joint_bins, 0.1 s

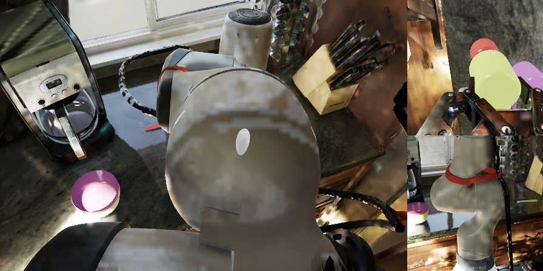R joints -17 -14 -12 -138 -2 125 64, 400 -222 367, 0 2 -100, 100 -5 -1, 63. Camera -6 -8 1007, 56 -20 -80, -33 -94 0

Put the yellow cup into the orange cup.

128 127 129 127 128 128 130 66
